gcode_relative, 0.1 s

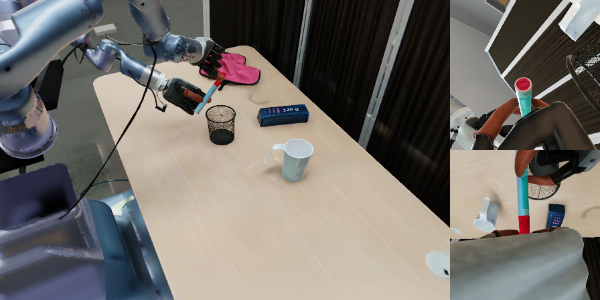R 487 103 229, 42 -29 -86, 29 94 -17, 15, tips -5 101 109, -18 116 140, -21 86 87, -36 86 75, -51 88 65. L 432 103 163, 48 -80 37, 78 19 -59, 15, tips 23 95 110, 45 112 134, 40 78 84, 51 81 67, 66 79 55. Camera 107 -793 812, 30 69 -66, 92 -40 0

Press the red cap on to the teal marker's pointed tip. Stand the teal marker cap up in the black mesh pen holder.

T1 G91 G1 X8.2 Y2.1 Z8.9 A0.6 B-1.5 C-0.2 S0.0
T2 G91 G1 X0.3 Y-0.9 Z1.1 A-0.4 B-0.2 C-0.3 S0.0
